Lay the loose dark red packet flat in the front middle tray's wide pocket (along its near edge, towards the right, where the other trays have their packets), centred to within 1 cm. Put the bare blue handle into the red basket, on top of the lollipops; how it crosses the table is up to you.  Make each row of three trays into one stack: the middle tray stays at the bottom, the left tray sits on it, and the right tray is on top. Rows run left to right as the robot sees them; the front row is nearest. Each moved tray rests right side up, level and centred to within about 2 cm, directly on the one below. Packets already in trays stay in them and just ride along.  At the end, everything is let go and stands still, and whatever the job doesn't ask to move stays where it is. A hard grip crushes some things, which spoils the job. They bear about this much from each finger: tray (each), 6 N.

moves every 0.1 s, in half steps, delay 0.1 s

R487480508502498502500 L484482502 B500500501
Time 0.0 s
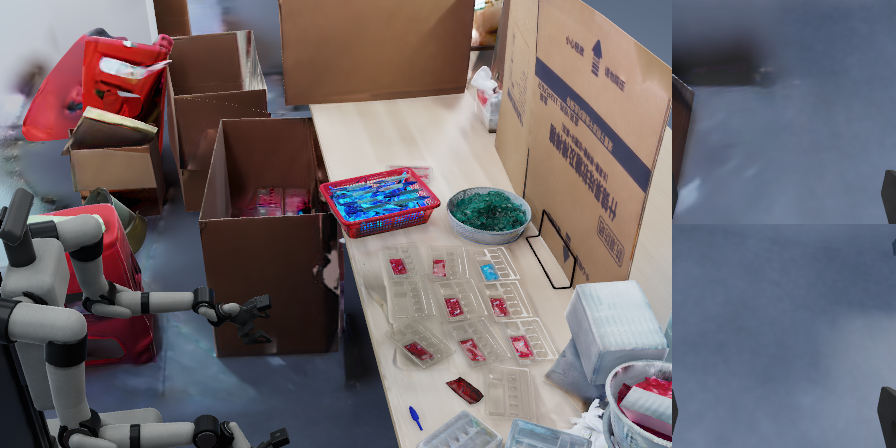C534 R471901550574568498516479403089e355846542 L451901688570567524513521403089e336846661

R469468517503496507500 L466464499496502501500
R455438529505494509500 L443438501494502501500
R438430533504494513500 L424432504493502503500
R433424538504492515500 L419428502492502501500
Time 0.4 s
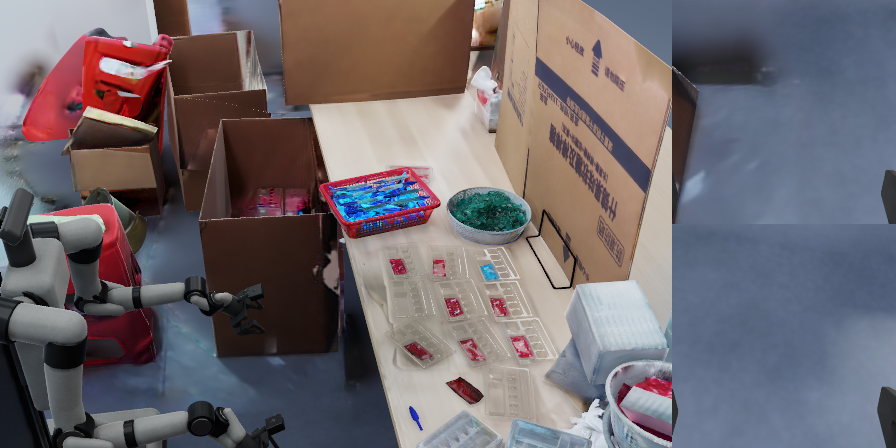C534 R465887555571570502519483403089e351847540 L442888689571567522514518403089e328847663

R436424537504492513500 L419428502491502503500
R444424532504494511500e487506504 L426428505491498503500
R452428525502496510500e496504510 L436426506492498501500
R460430520505496509500 L448430512494494501500
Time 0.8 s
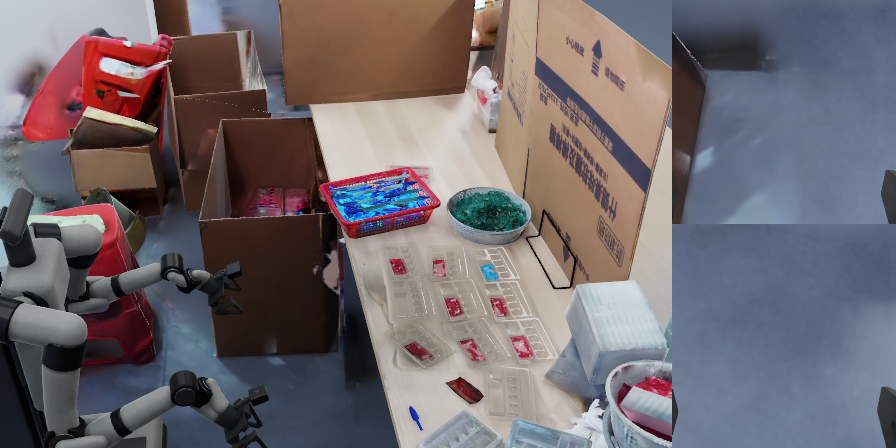C534 R454871561565575506524486404089e349847539 L428871692570569519515512402089e317848665

R468428521505496507500 L453432515496492501500
R475428520503496505500 L463434517494492499500
R479430519503496505500 L469434519494490499500
R483436507 L475440520496488499500
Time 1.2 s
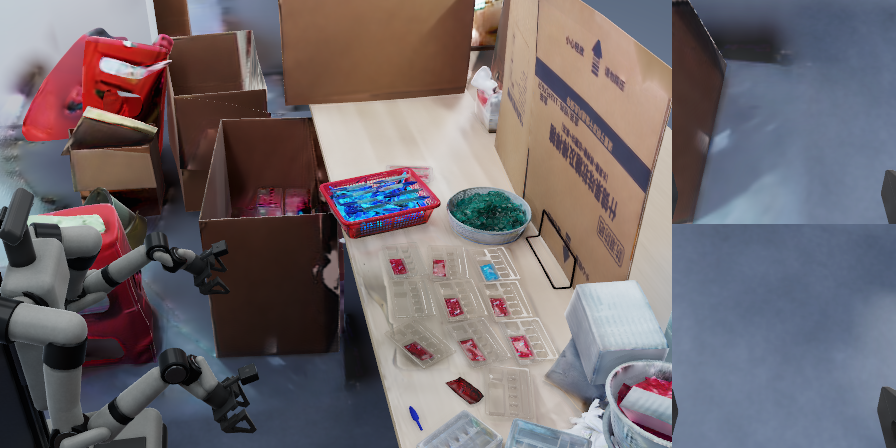C534 R449856565563577510527491404089e352845539 L419859696567571522522509403089e315846665

R483436503499498504500 L478430527498488498500
R483438503501498506500 L478426527498488500500
R483438503502496502500 L476430527498486502500
R485458504499500506500 L488454512498492500500
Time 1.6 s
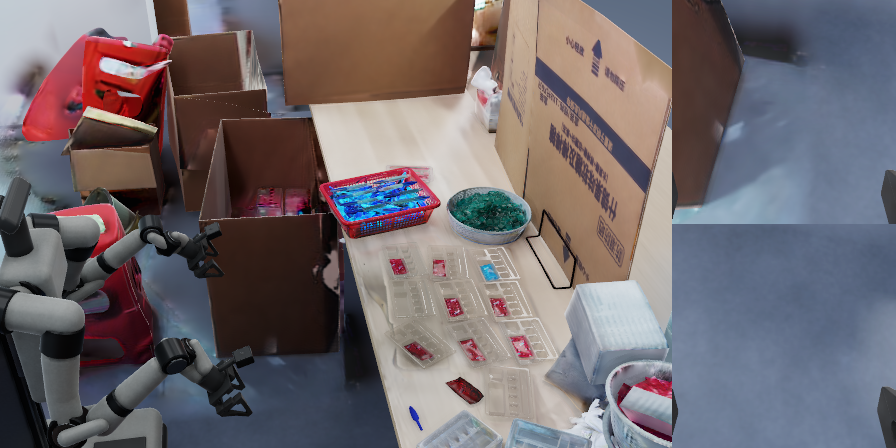C534 R448844566563576512528492404089e352836538 L414847702565571527531508405089e314838665

R483458505498502510500 L487450516498492498500
R481452505499498504500 L481444521498490500500
R483464505499500508500 L483460518498492500500
R485458508499500508500 L488456514498492500500
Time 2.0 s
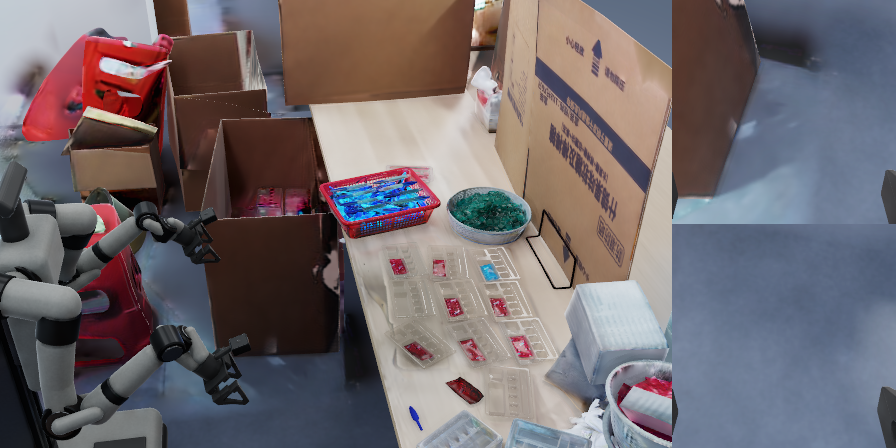C534 R446836567562577512528492404089e351827538 L412837706565569531536508407089e313829663

R482450509501496504500 L479450521498488502500
R485462506499500508500 L483456518500490500500
R483458505499500508500 L485452520498490500500
R481450507501498504500 L478448525496488501500
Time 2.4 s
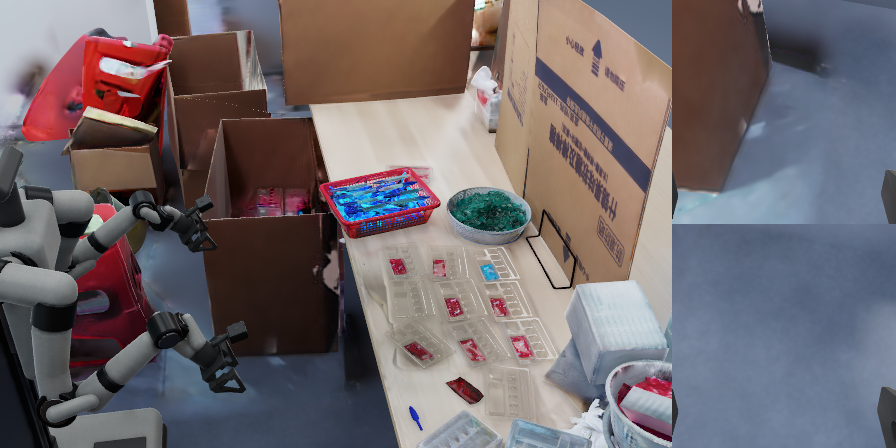C534 R445828568561578513529493405089e350817538 L409830709563570533541506409089e313820661

R483464505499500508500 L483458520498492500500
R483458507499500508500 L487456516500492500500
R480448511499500506500 L481448521498488502500
R480442509502496502500 L475434529498486500500
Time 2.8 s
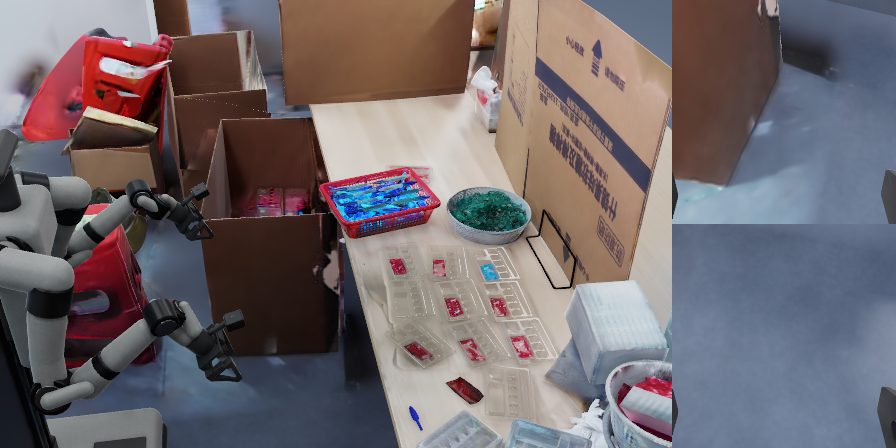C534 R443820569560579514529494405089e349808539 L405822714560571537548505412089e312810659

R485458508499500508500 L485454520498490500500
R483456507499500508500 L487452516498492500500
R480450509501496504500 L482442524498488500500
R483464505499500508500 L485452520500490500500
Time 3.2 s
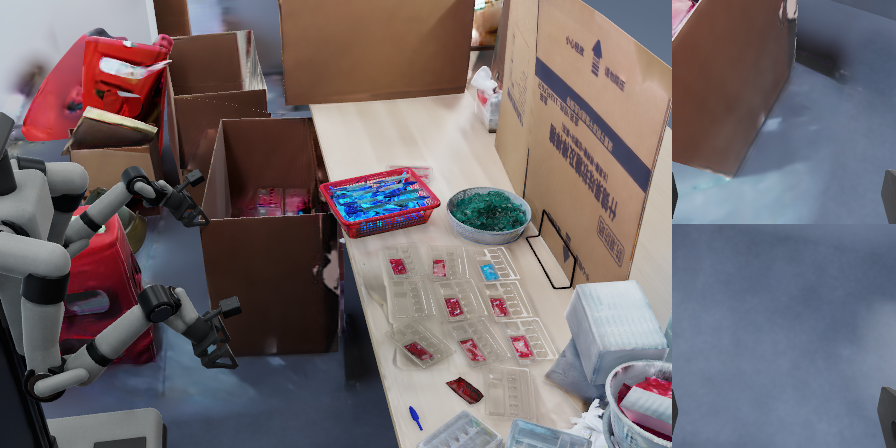C534 R441811570559579515530495405089e347798539 L402813719558571541554504416089e313801658

R485456508499500508500 L487456518498492500500
R480450509501498504500 L482442524498490498500
R483462507501500508500 L485454518500490498500
R483458507499500508500 L487456516498490500500
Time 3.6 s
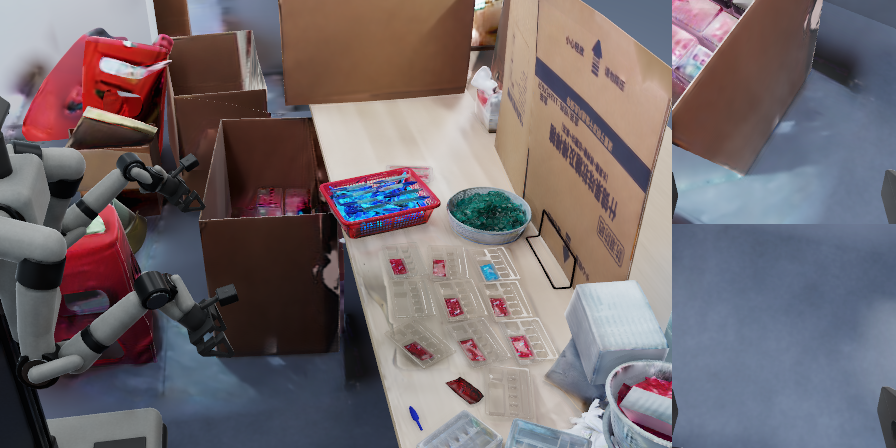C534 R439803571558580515530496405089e346789540 L399804723556570544559503420089e313791656

R480448511501498508500 L481446521498488500500
R479442507502496502500 L473432532500486500500
R483458505499500506500 L487454518500492500500
R483456505499500508500 L489452519498492500500e515442484
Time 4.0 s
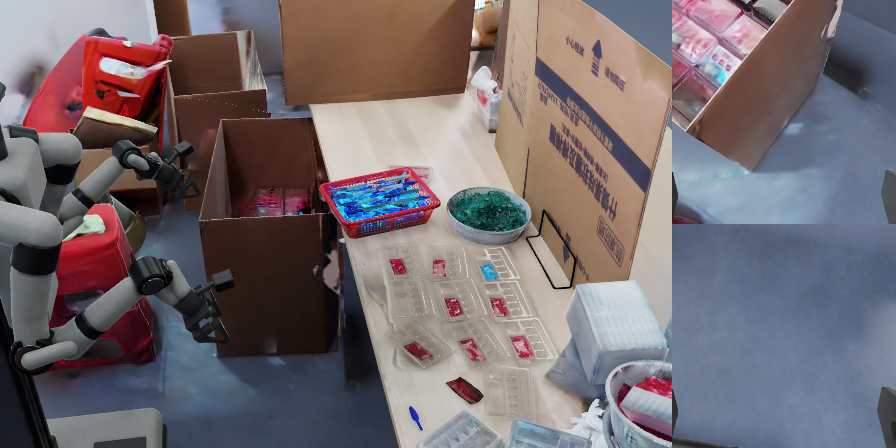C534 R438794573557580517531498405089e344780540 L395796727553571547565503424089e314782654

R481452507501498504500 L482442526498488500500e521442485
R483462505499500508500 L489452517498492498500
R483458507499500508500 L491448517498492498500
R482446511499498508500 L482442522498488498500
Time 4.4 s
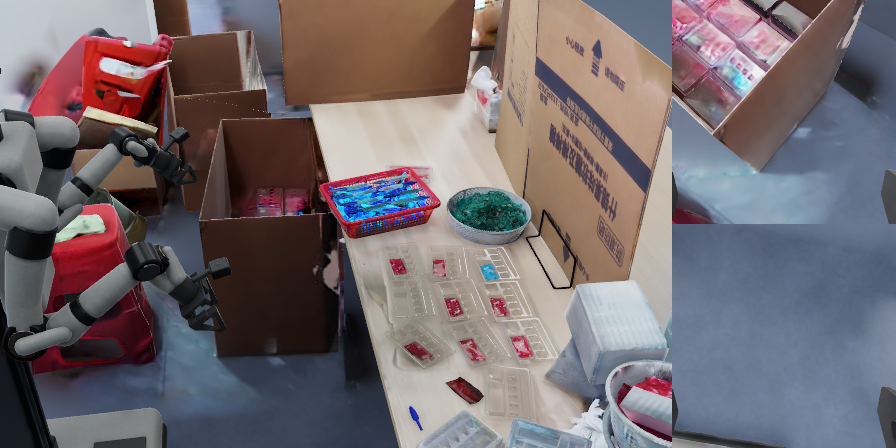C534 R436786573556581517532499405089e343770541 L393788731550571549569501428089e316772653

R480442509502496502500 L477432529498484500500
R483458507499500508500 L491452519500492498500
R483456507499500508500 L493452517500492498500
R483474505499500508500 L490470511
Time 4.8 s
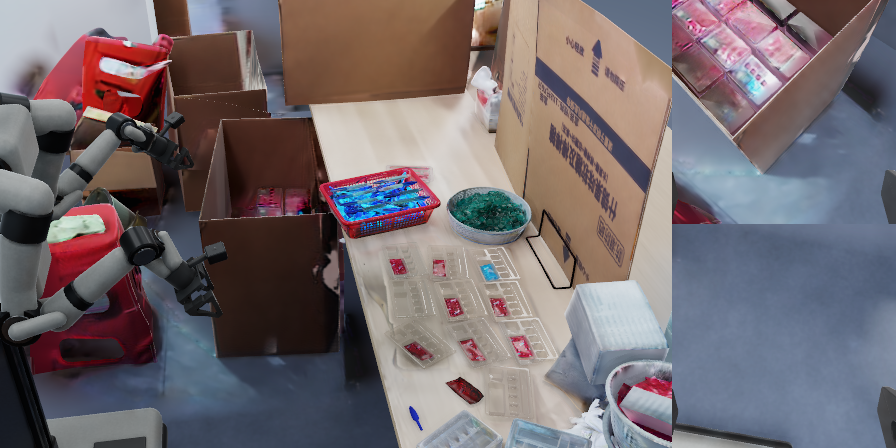C534 R434777575555582518532499405089e342761541 L390779736548570553574500433089e318763652

R487488504499500506500 L493484505
R490502502e496496499 L498492502e507496497
R490508500e496506497 Le507506497
R492510501
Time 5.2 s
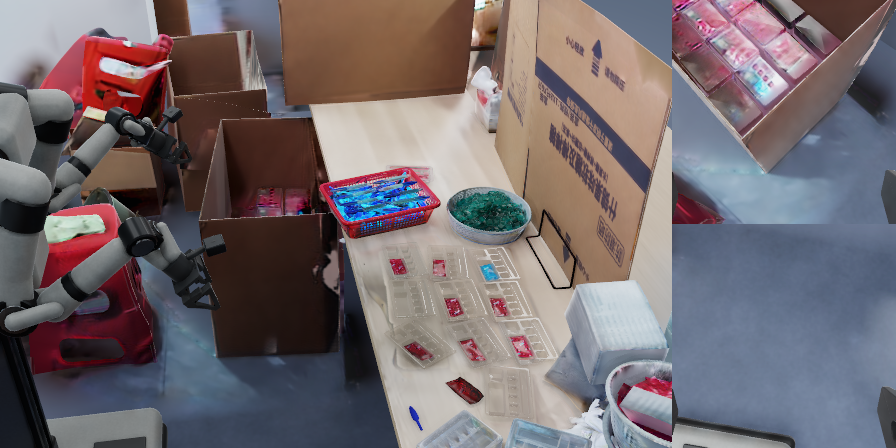C534 R434774575554582518532500405089e341757542 L388777737546571554576501435089e318759651

R492510501e496508497 Le502508500
R494506501e498508498 Le504508501
R496502499
Re501508496 Le504508503
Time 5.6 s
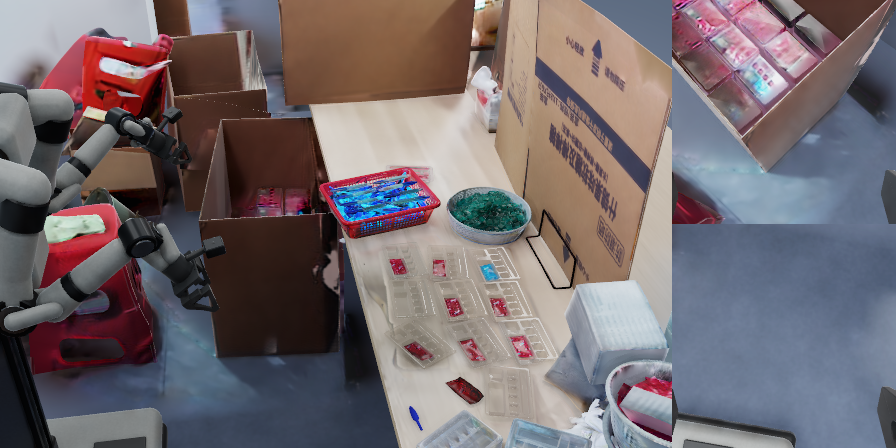C534 R433775575553583518532500405089e341757542 L388777737546571554576500435089e318759651

Re501508496 Le504508503
Re501508496 Le504508503
B505500500
B510499500
B515499500
B518499500
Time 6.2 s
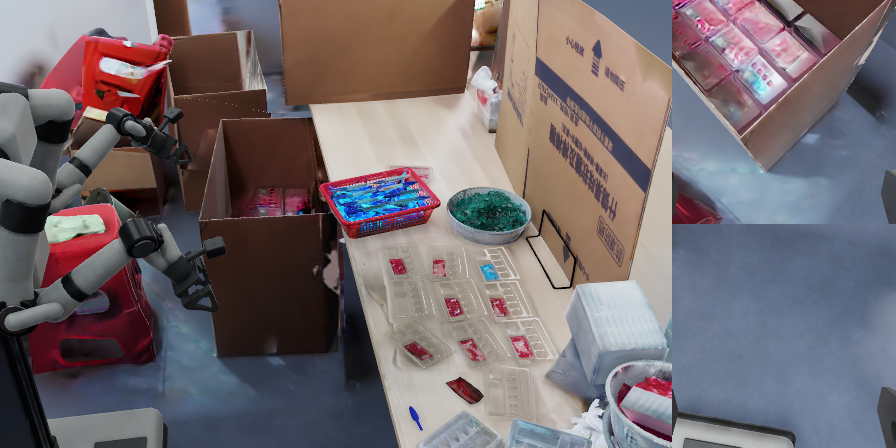C534 R434775575553583518532500405089e342757542 L390777737546571554576501435089e320759651

B519499500
B519499500
B519498500
B519498500
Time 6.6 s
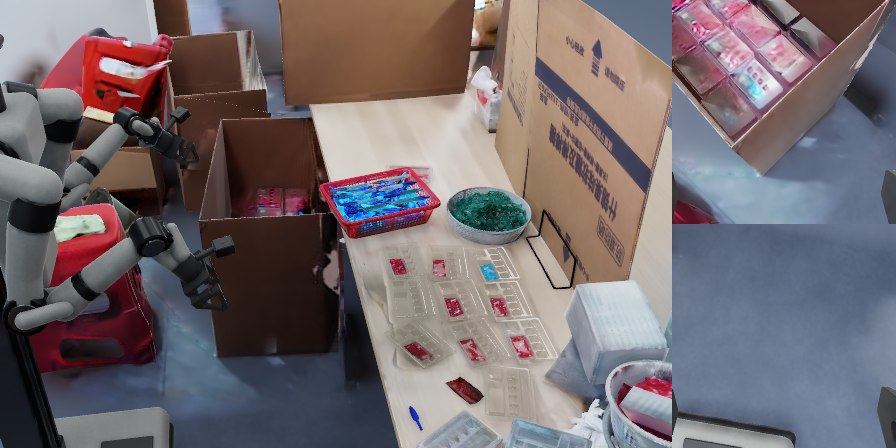C534 R439776576553583518532500405089e347757543 L395777738546571554576501435089e325759651

B520498500
B520498500
B520498500
B519498500
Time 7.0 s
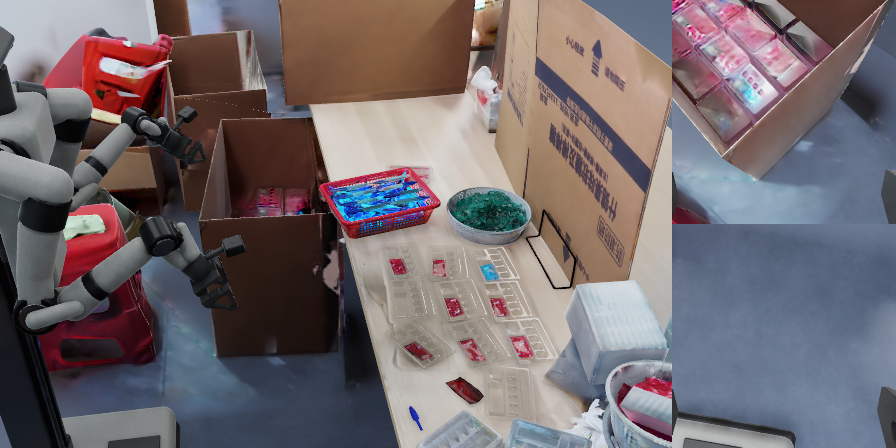C534 R444776576553583518532500405089e352757543 L400777738546571554576500435089e330759652

B519499500
B519499500
B519499500
B519498500
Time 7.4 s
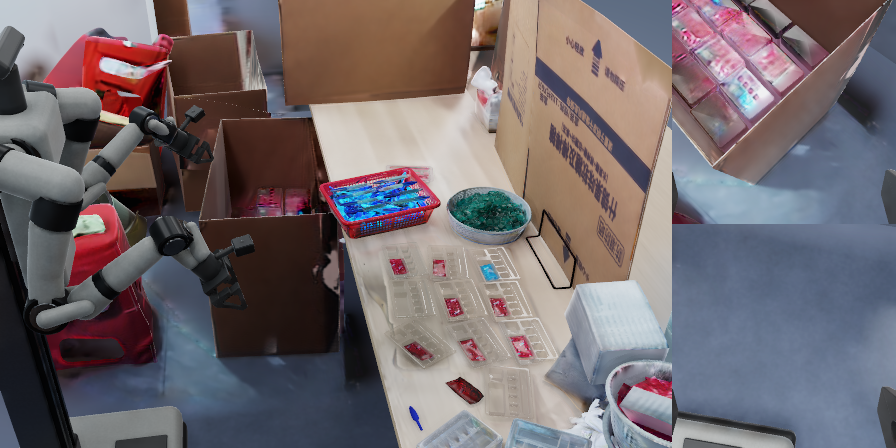C534 R449776577553583518532500405089e357757544 L405777739546571554576500435089e335759652

B519498500
B519498500
B519498500
B519498500
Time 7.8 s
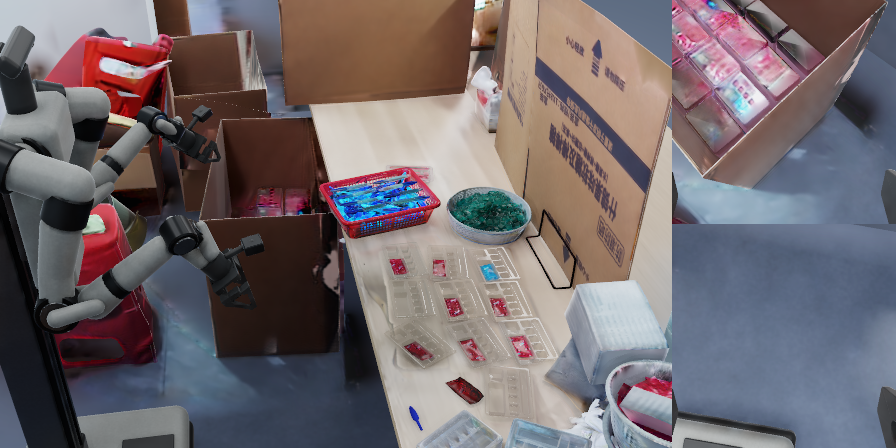C534 R454776577553583518532500405089e362757544 L410777739546571554576500435089e340759653

B519498500
B520498500
B520499500
B520499500
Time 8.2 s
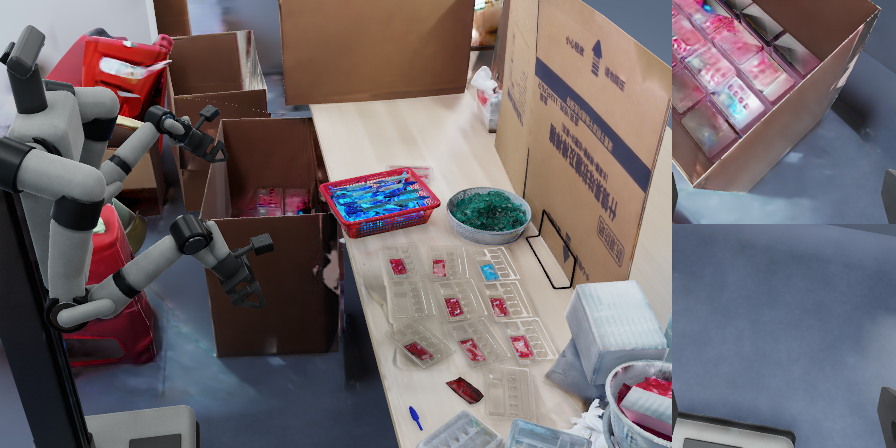C534 R459776578553583518532500405089e367757545 L415777740546571554576500435089e345759654

B519499500
B519498500
B519498500
B519498500
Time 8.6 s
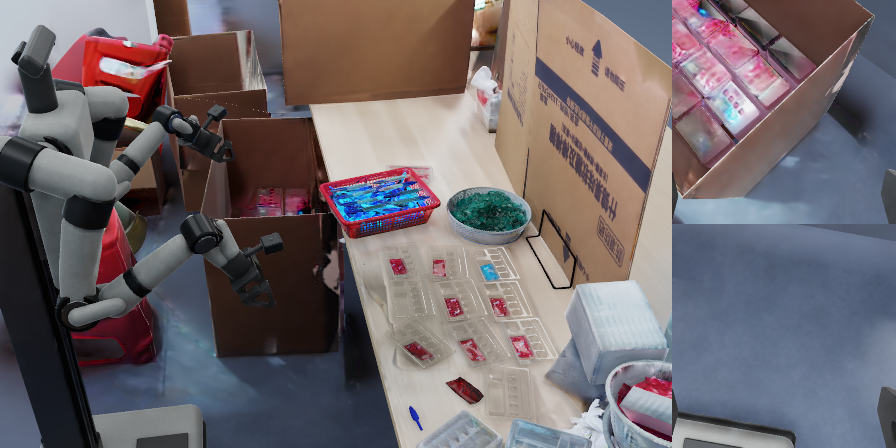C534 R464776578553583518532500405089e372757545 L420777740546571554576500435089e350759654

B519498500
B519498500
B519498500
B519498500
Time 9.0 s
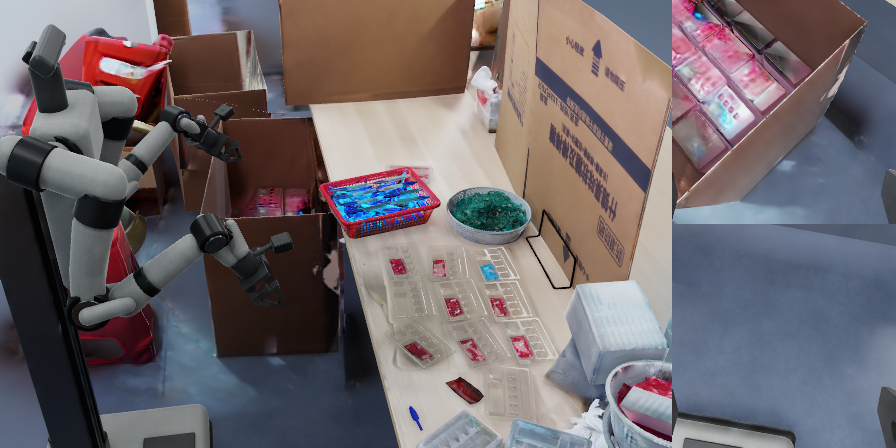C534 R469776579553583518532500405089e377757546 L425777741546571554576500435089e355759655

B519499500
B519499500
B520499500
B520498500
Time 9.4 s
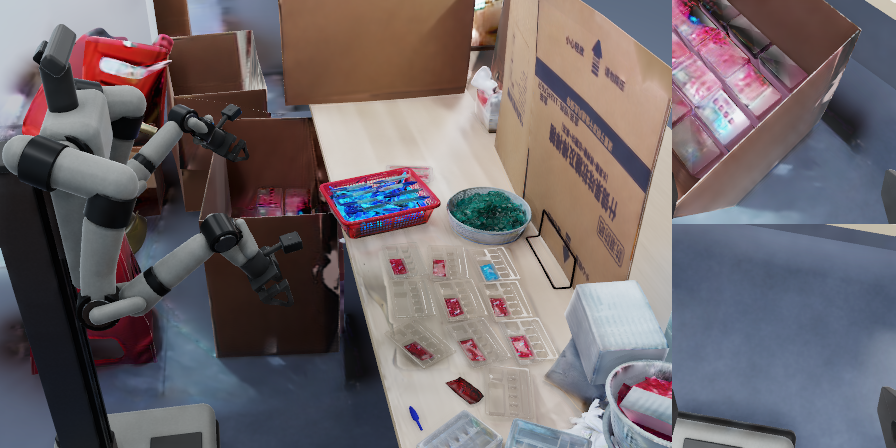C534 R474776580553583518532500405089e382757546 L430777741546571554576500435089e360759655

B520498500
B519498500
B519498500
B519498500
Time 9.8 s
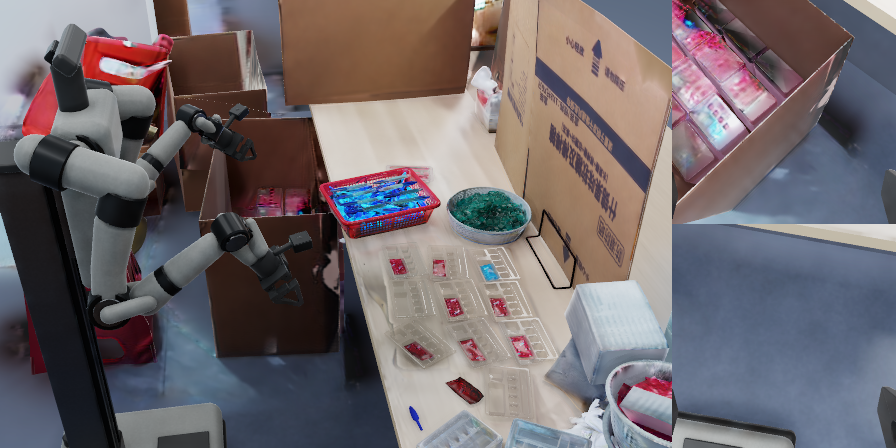C534 R479776580553583518532500405089e388757547 L435777742546571554576500435089e365759656

B519498500
B519498500
B519499500
B519499500
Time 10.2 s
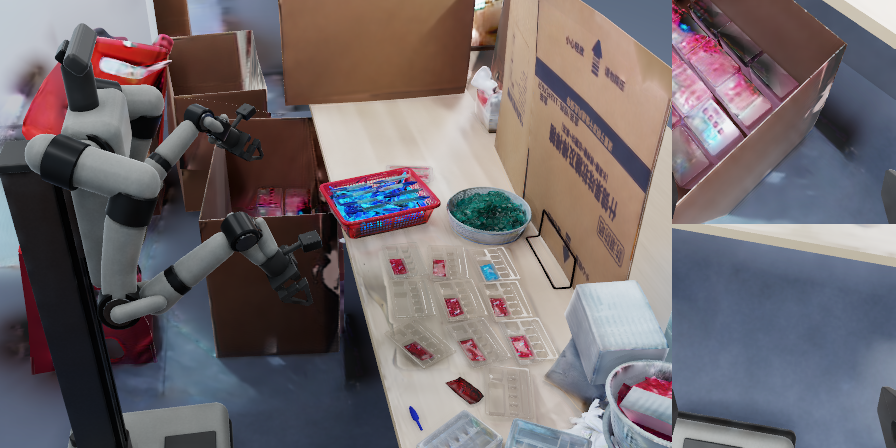C534 R484776581553583518532500405089e393757547 L440777742546571554576500435089e370759656

B519499500
B519498500
B520498500
B520498500
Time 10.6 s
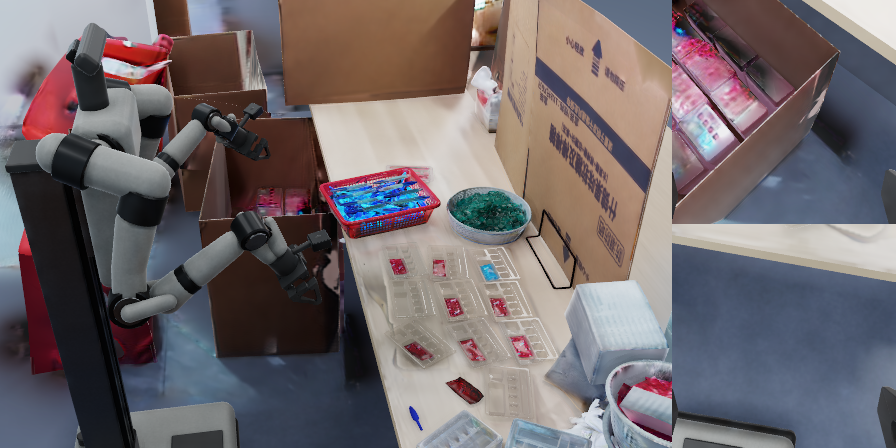C534 R489776581553583518532500405089e398757548 L445777743546571554576500435089e375759657

B520498500
B519498500
B519498500
B519498500
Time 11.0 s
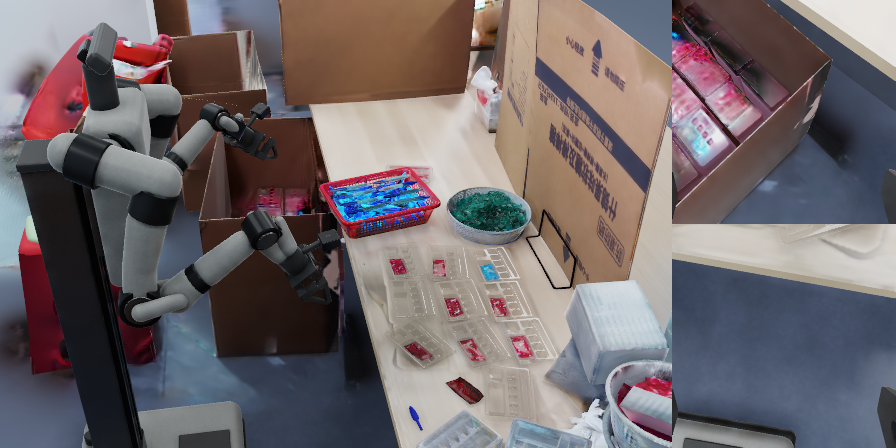C534 R495776582553583518532500405089e403757548 L451777743546571554576500435089e381759657

B519499500
B519499500
B519499500
B519498500
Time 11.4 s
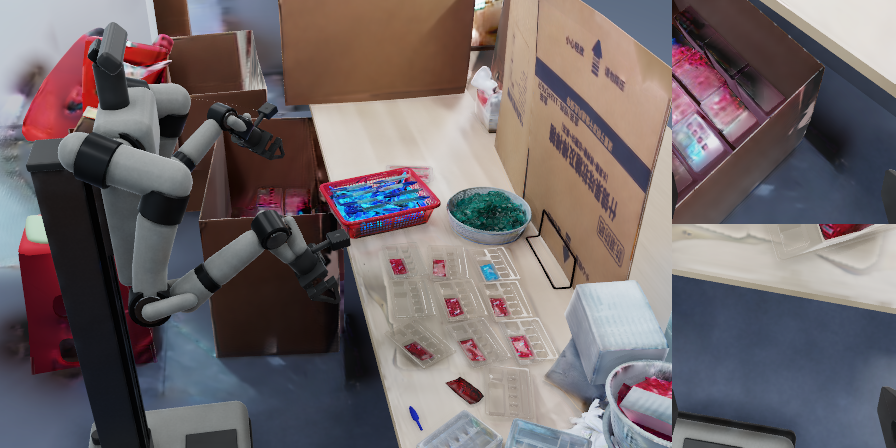C534 R500776582553583518532500405089e408757549 L456777744546571554576500435089e385759658

B519498500
B519498500
B520498500
B520498500
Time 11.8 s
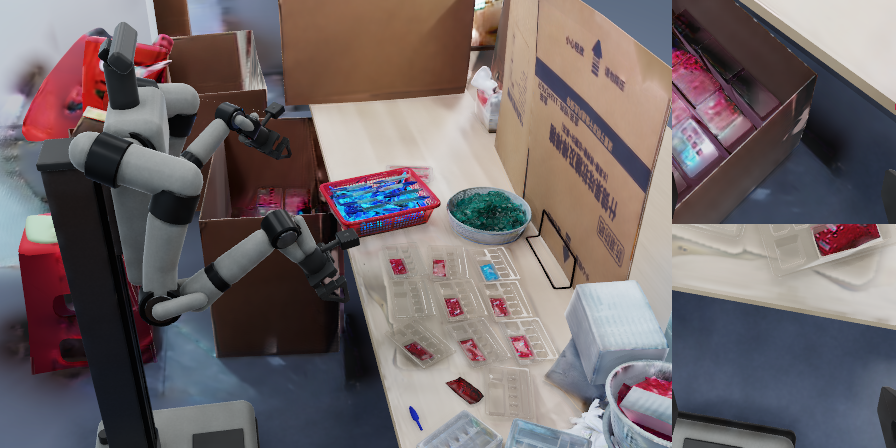C534 R505776583553583518532500405089e413757549 L461777744546571554576500435089e391759658

B520498500
B519498500
B519498500
B519499500
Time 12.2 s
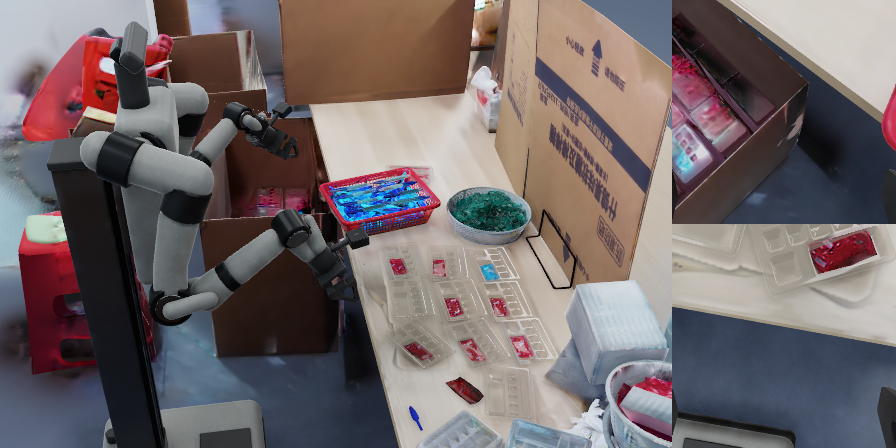C534 R510776583553583518532500405089e418757550 L466777745546571554576500435089e396759659

B519499500
B519499500
B519498500
B519498500
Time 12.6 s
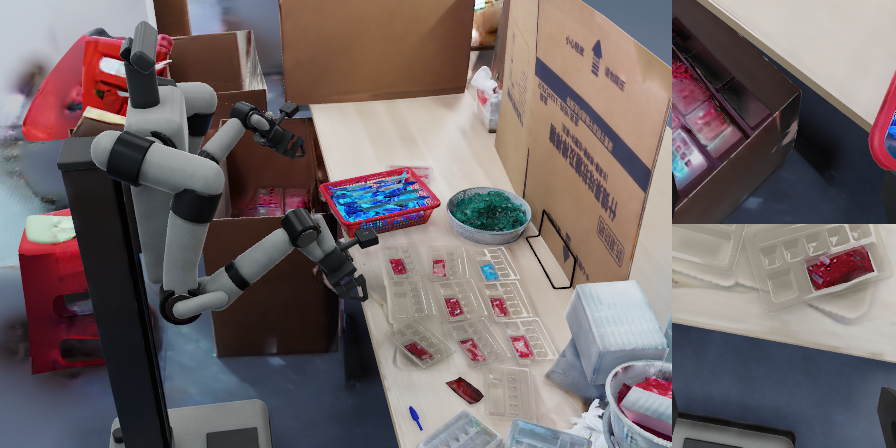C534 R515776584553583518532500405089e423757551 L471777746546571554576500435089e401759660

B519498500
B519498500
B519498500
B519498500
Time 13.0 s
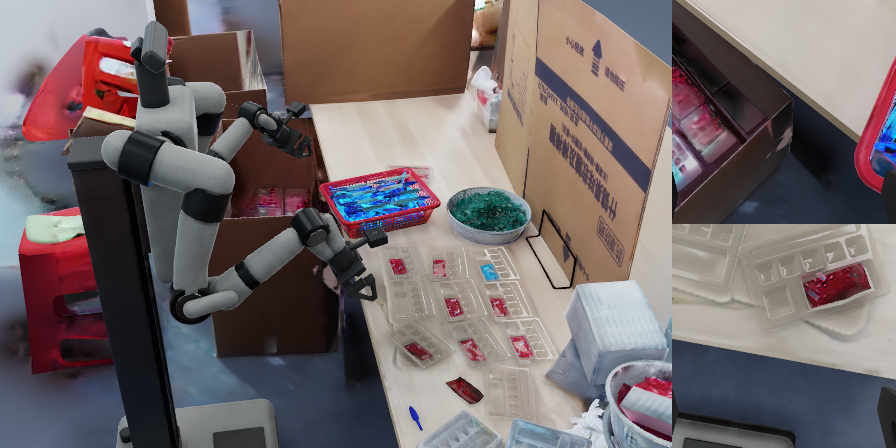C534 R520776584553583518532500405089e428757551 L476777746546571554576500435089e406759660

B520498500
B520499500
B520499500
B519499500
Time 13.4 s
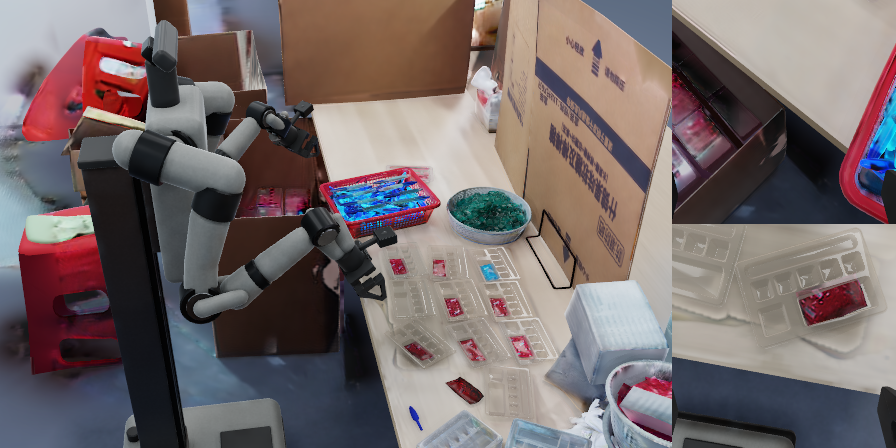C534 R525776585553583518532500405089e433757552 L481777747546571554576500435089e411759660

B519498500
B519498500
B519498500
B519498500
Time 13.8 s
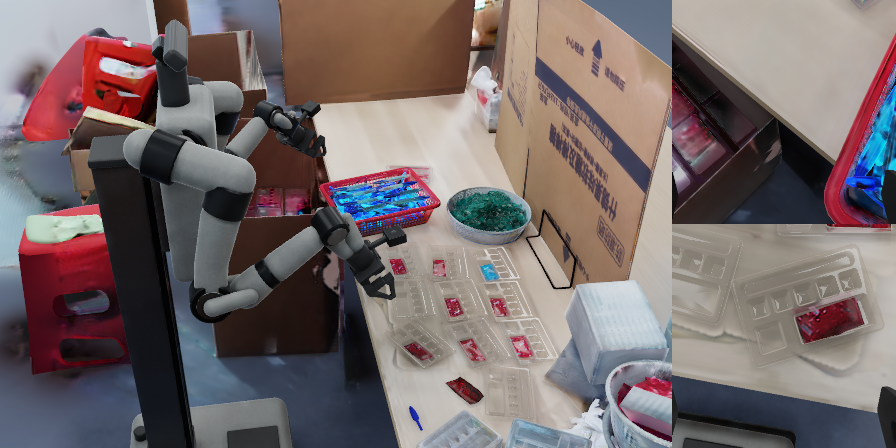C534 R530776585553583518532500405089e438757552 L486777747546571554576500435089e416759661

B519498500
B519498500
B519498500
B519499500
